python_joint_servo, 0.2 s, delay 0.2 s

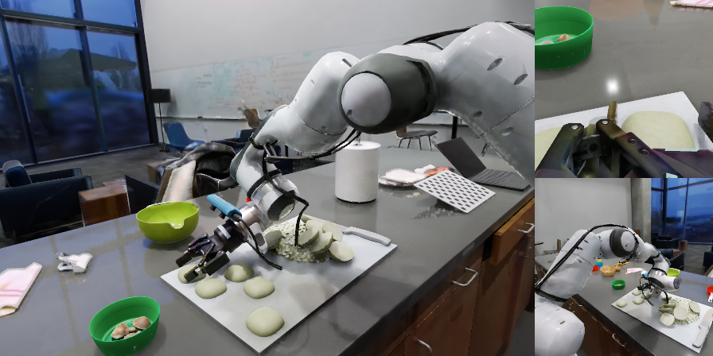R joints 13 46 -14 -95 92 110 44, 702 218 29, 20 89 -41, 98 -22 0, 76. Camera 51 507 429, 73 -64 -26, -67 -74 -4
arm.servo_j([0.228, 0.796, -0.251, -1.650, 1.612, 1.926, 0.771])
arm.gripper.move(0.076)

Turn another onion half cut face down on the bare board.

arm.servo_j([0.225, 0.799, -0.246, -1.645, 1.610, 1.927, 0.773])
